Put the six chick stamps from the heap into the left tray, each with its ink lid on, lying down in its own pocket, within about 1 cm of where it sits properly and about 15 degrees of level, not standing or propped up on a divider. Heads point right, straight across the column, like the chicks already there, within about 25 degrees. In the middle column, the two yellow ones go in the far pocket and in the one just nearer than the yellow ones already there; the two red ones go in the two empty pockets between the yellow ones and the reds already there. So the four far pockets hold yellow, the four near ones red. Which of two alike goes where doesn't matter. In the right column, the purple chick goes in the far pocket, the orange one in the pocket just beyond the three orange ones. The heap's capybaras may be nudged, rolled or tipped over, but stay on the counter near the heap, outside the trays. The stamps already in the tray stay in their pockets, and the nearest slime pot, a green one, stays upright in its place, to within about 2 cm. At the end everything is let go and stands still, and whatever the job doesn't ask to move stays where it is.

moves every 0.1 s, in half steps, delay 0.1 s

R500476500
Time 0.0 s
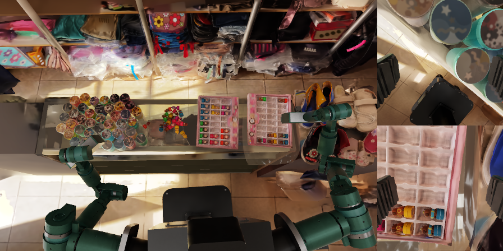C573 R622793347500597526600500502080e644771289 L392792312498596529573481565080e411780263

R498452498 L504502497
R498440500 L504502497
R498440500
R498466500e510474527
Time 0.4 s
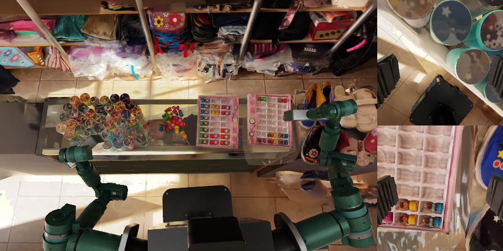C573 R622784347500597526600500503080e644767294 L392792312498596529573481565080e410780263

R496492499e511488508
R497502496
hold
hold
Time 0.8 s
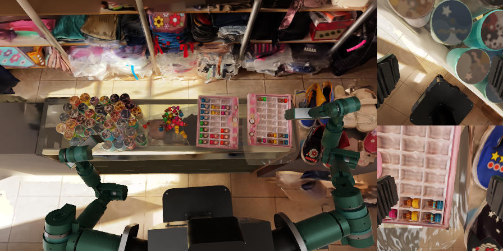C573 R622781347499596526600500502080e644764297 L392792312498596529573481565080e410780263

R483504505499502504500e488502504
R438516520496502513500e461506508
R380530535493502521500e425508512
R320536540490502528500e393508515
R273532535488502530500e367498517
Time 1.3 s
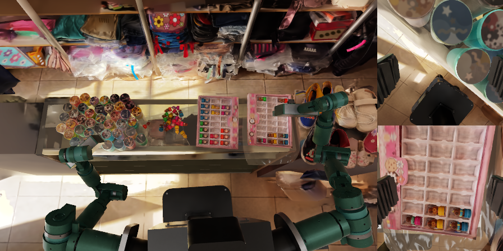C573 R604785353489597523599511500080e634765299 L392792312498596529573481565080e410780263

R236524523490498528500e350486513
R219512503493494523500e345474506
R222496480498492516500e348462499
R243484463504490512500e363454493
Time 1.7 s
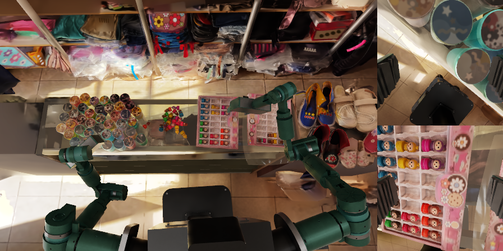C573 R550790356471594517596529499080e605762301 L392792312498596529573481565080e410780263

R282476453505488509500e385452488
R339478456507490505500e413460487
R406484470506494501500e450474490
R464492487e479488497
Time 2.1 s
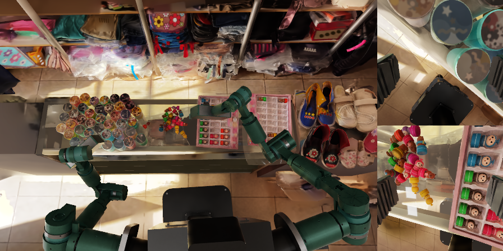C573 R509786348465592518594535507080e583754299 L392792312498596529573481565080e410780263

R491498497
hold
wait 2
R493508495500494498500e494496499
R471528484502476490500e477488493
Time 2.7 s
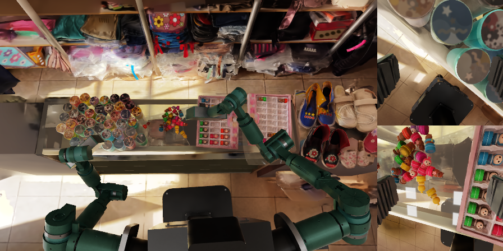C573 R507786347465592518594534508080e580752298 L392792312498596529573481565080e410780263

R451552471507458479500e458476488
R443566458510446472500e447468484
R450566453512442472500e447466482
R463554457508448476500e455470483
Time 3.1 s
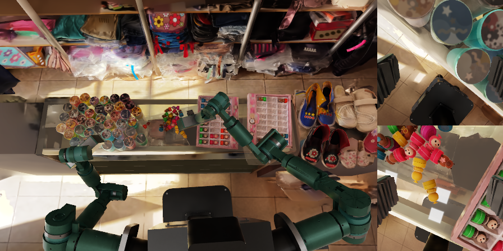C573 R498798341475596514590518540080e573748296 L392792312498596529573481565080e410780263

R478534473505466483500e470478488
R490512489503488493500e487490494
hold
hold
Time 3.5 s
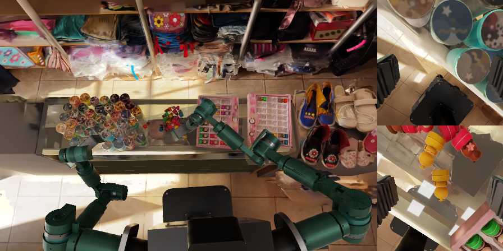C573 R494804336482598513581508558080e567744294 L392792312498596529573481565080e410780263

hold
hold
R500508498500496500460
R500516498500492500460
R500516498500492500463
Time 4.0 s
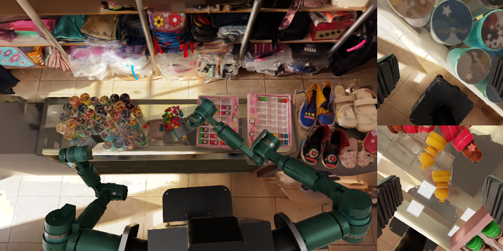C573 R493804336481597513580508559066e567744294 L392792312498596529573481565080e410780263

R502516498500496500474
R500514500500500500485e510494515
R500514500500500498495e511490517
R501508504
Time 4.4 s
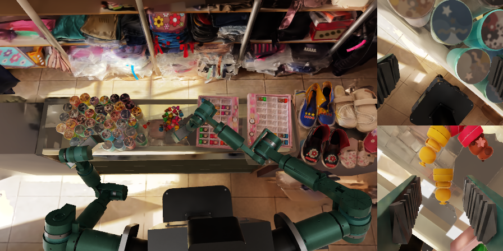C573 R493808335481597512579507561036e569744295 L392792312498596529573481565080e410780263

R500508500
R500510498
R500510500
R500508500e510496511
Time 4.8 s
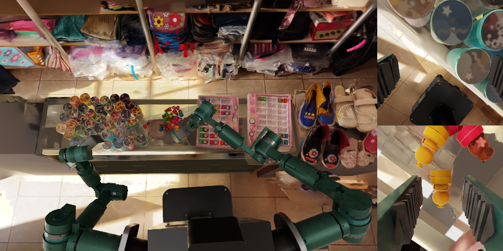C573 R493810335482598512579507561035e569744296 L392792312498596529573481565080e410780263

R500508500e510494513
R500506502
R500506500
R500506500
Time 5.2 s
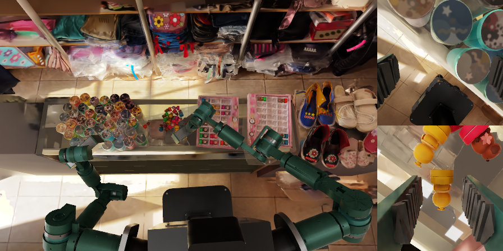C573 R493811335482598512578507562035e570743297 L392792312498596529573481565080e410780263

R500506500
R500504500
R500504498e508494511
R500506498e508494511
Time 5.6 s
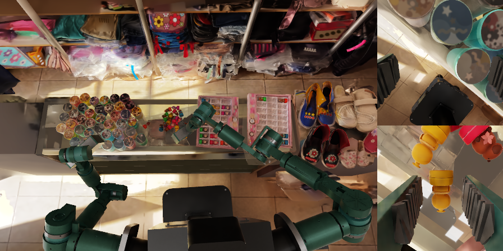C573 R493812335482598512578507562035e570743297 L392792312498596529573481565080e410780263

R500504502
R500504500
R500504500
R500506500
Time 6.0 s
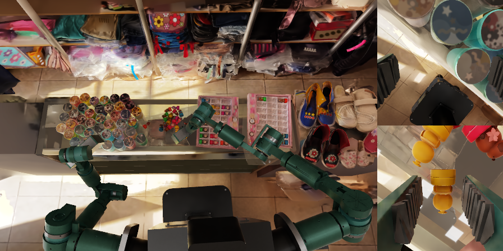C573 R493813335482598512578507562035e570742298 L392792312498596529573481565080e410780263

R500506500
R500504500
Re505494507
Re505494507
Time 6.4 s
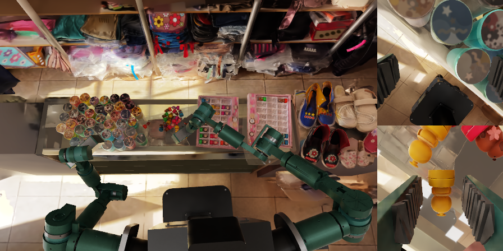C573 R493814335482598512578507562035e571742298 L392792312498596529573481565080e410780263

hold
hold
hold
hold
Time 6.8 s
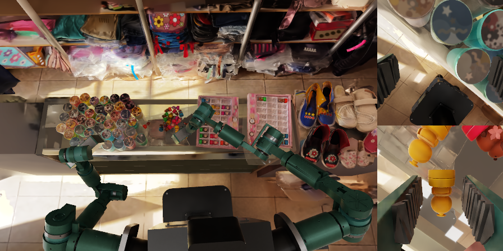C573 R493814335482598512578507562035e571742298 L392792312498596529573481565080e410780263

R500500500500500500483
R500500500500500502483
R500500500500500500491
hold
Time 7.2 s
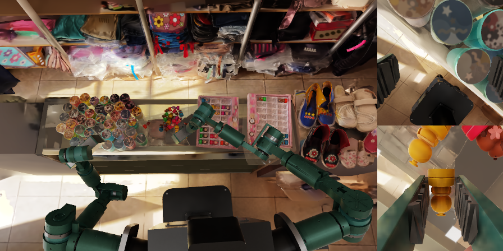C573 R493814335482598512578507562022e571742299 L392792312498596529573481565080e410780263

hold
hold
R500490500500500502506
R500478500
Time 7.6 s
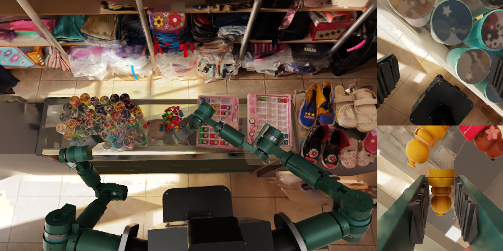C573 R493814335481597512578507562022e571741299 L392792312498596529573481565080e410780263

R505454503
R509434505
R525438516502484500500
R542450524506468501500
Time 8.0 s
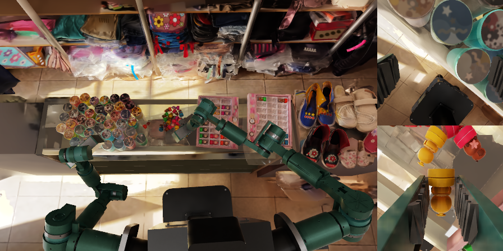C573 R494804336481597512577507564021e573740301 L392792312498596529573481565080e410780263

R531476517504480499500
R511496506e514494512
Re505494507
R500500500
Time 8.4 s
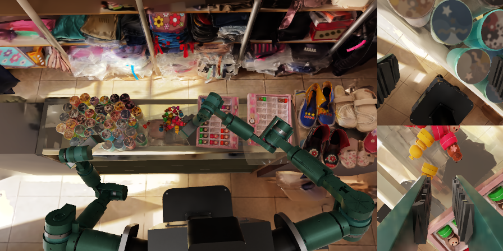C573 R499799338479597511569506573019e579740305 L392792312498596529573481565080e410780263

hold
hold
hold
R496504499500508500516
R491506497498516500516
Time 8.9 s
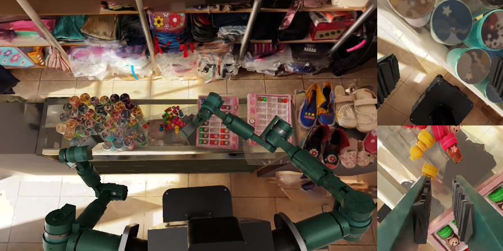C573 R499799339480597512570506572022e578739306 L392792312498596529573481565080e410780263

R491506497498518500509
R491506497500516500500
R493506497500512500500
R493506497500512500500
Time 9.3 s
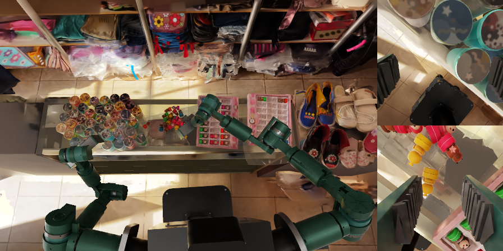C573 R498801338481597514578506563034e576739304 L392792312498596529573481565080e410780263

R494506499500512500500
R493504497498510500500e494490503
R495504497498510500500e497488505
R496502501500508500500
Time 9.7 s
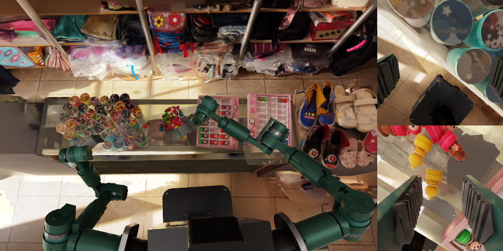C573 R497802338482597514583507555034e575739303 L392792312498596529573481565080e410780263

R496502501500506500500
R496502499500506500500
R496502499500506500500
R496502499500508500500
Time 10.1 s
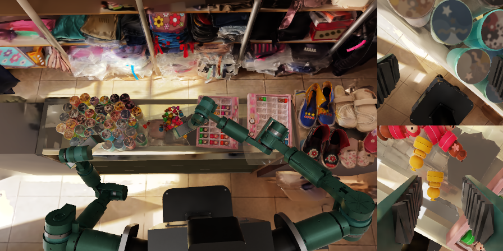C573 R496802337483597515586507551034e574738303 L392792312498596529573481565080e410780263

R498504498500508500500
R498504498500506500500
R496502499500506500500
R496502499498508500500e497488505
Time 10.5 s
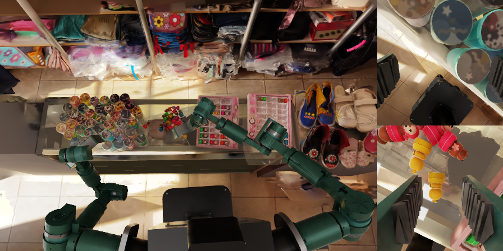C573 R495803337484597516588507547034e573737303 L392792312498596529573481565080e410780263

R496504499498508500500e497486505
R496502501500506500500
R498502498500504500500
hold
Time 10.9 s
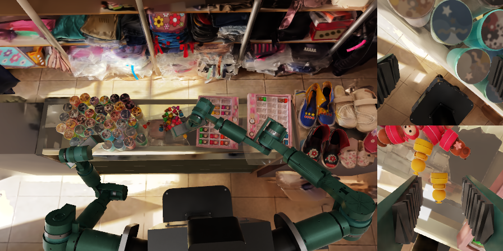C573 R495804337484598516590508542034e572736303 L392792312498596529573481565080e410780263

hold
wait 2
R500508500
R500516500
R500518498
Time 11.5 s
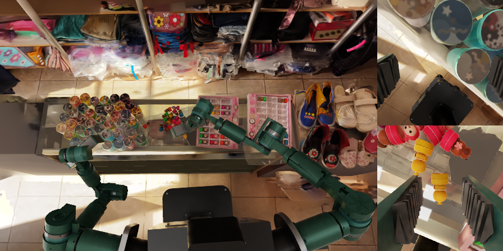C573 R494804337484597516591508541034e572736303 L392792312498596529573481565080e410780263

R502518498
R502516500
R502514500
R500510500
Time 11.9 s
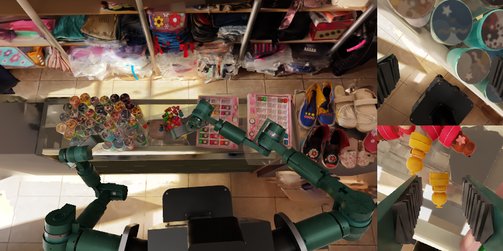C573 R494808337484597516591508541034e572738302 L392792312498596529573481565080e410780263

R500508500
R500508500
R500510498
R500510498e501492504
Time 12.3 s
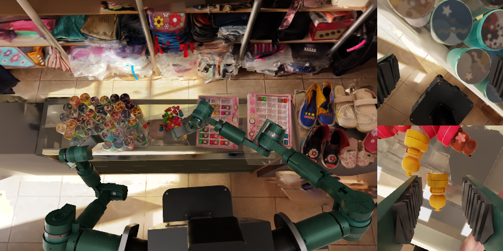C573 R495810337484597516591508541034e572738302 L392792312498596529573481565080e410780263

R498508500e499490504
R498506502
R500506500
R500504500
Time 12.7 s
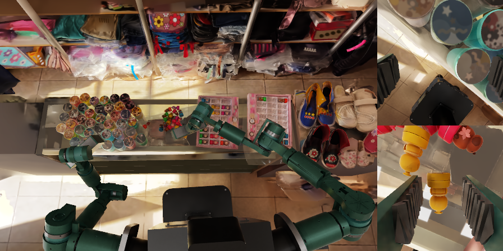C573 R494812337484598516591508541034e572737302 L392792312498596529573481565080e410780263

R500506500
R500506500
R500504500
R500504500
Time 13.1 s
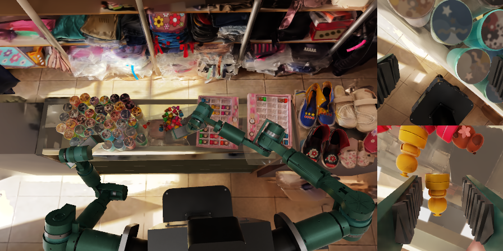C573 R494813337485598516591508541034e572738302 L392792312498596529573481565080e410780263

R500504500
R500506500
R500506498
R500504500
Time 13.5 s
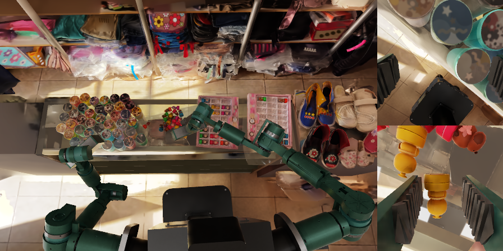C573 R494814337485598516591508541034e572738301 L392792312498596529573481565080e410780263

R500504500e499492504
R500504500
hold
hold
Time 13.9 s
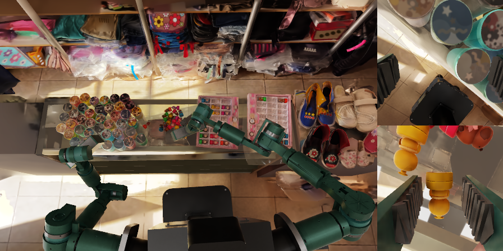C573 R494815336484598516591508542034e572737302 L392792312498596529573481565080e410780263

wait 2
R498502502502500500492
R497504505502500500492
R498502502500500500487
R500500500500500500490
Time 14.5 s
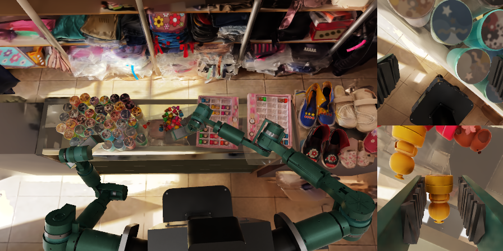C573 R494815337485597517591507541025e571737302 L392792312498596529573481565080e410780263

R500500500500500500495
R500500500500500500495
R500500500500500500495
R500490500500500500505
R500478500
R506452501
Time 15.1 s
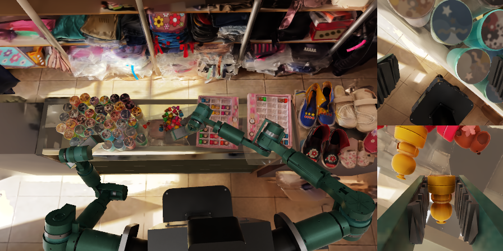C573 R494814337485597517591507542023e572737302 L392792312498596529573481565080e410780263

R512430500
R528438514502484500500
R544452524506468499500
R533476519513436492500
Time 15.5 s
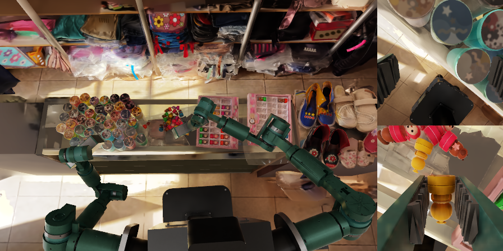C573 R497801338483597516587507549023e576734307 L392792312498596529573481565080e410780263

R511494506516404485500
R500500502518396483500
R498498502520398483500
R500498502511446490500
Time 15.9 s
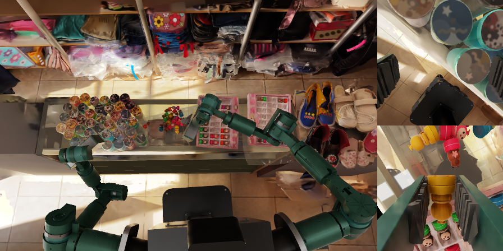C573 R500799339482597516534491594022e581732311 L392792312498596529573481565080e410780263

R500500500502490498500
hold
hold
hold
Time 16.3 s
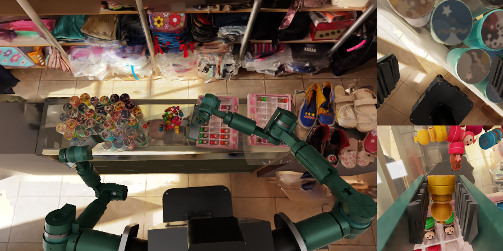C573 R500799339482597516520487597023e583731312 L392792312498596529573481565080e410780263

R511504508498498502500e515506506
R543518528495492505500e553520518
R583532550491488509500e597536527
R613536561492486513500e628542529
R625532564496486513500e637538519
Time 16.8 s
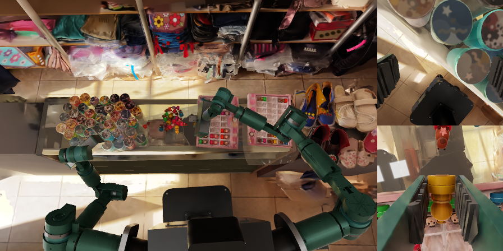C573 R512804346476596511513492599022e595735315 L392792312498596529573481565080e410780263

R613524553500490510500e619528510
R576512533501494506500e577514502
R530504513e531504501
R504500501
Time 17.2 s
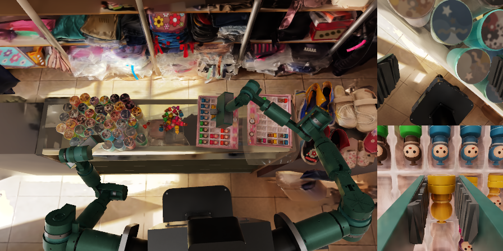C573 R531808356470595509507493600022e616740318 L392792312498596529573481565080e410780263

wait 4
R500504500e500502500
R500510502e500504498
R500510502e500504498
R498506500e500502498
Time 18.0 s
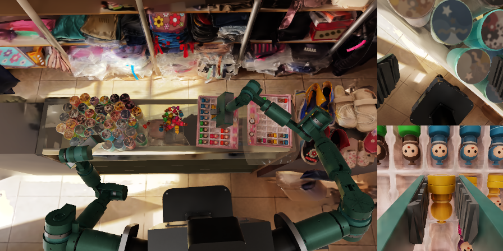C573 R531808356469595509506493600023e616741317 L392792312498596529573481565080e410780263

hold
hold
hold
hold
R500500500500500500514
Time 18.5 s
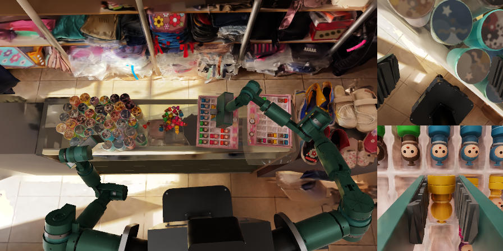C573 R531809356469595508506493600023e616741317 L392792312498596529573481565080e410780263

R500500500500500500507
hold
hold
hold
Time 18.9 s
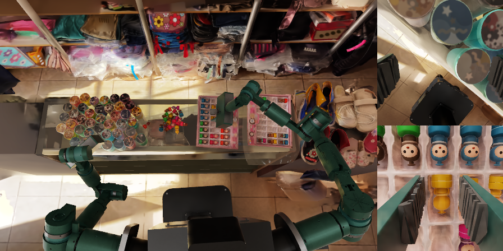C573 R531809356469595508506493600030e616741317 L392792312498596529573481565080e410780263

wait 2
R500488500
R500478500
R500466500500500500520
R500458500500500500520
